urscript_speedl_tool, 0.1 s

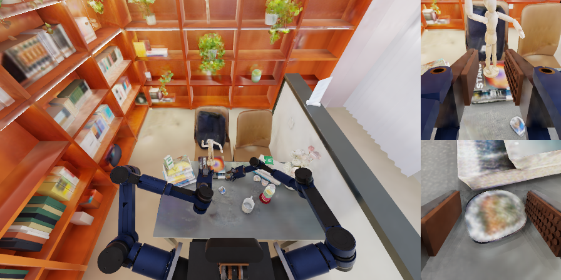R 124 1242 679, -68 72 13, 18 0 98, 59. L -34 873 538, 7 45 89, 100 -1 -7, 25. Camera 1256, -1 75 66, 100 2 0

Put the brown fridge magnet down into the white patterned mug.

speedl(in_tool([0.002, -0.005, 0.002, 0.00, 0.00, 0.00]), a=5) # right
rq_move(88) # right
speedl(in_tool([0.000, 0.000, 0.000, 0.00, 0.00, 0.00]), a=5) # left
rq_move(172) # left
